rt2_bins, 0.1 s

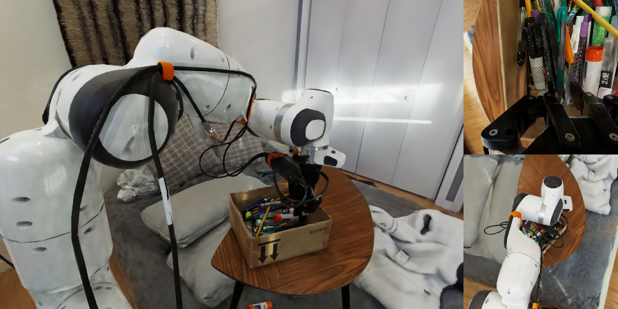R 505 -157 85, -17 -1 -98, 62 78 -12, 22. Camera -58 -335 566, 72 53 -45, 58 -82 -3

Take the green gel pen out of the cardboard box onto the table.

0 128 128 126 128 128 128 189
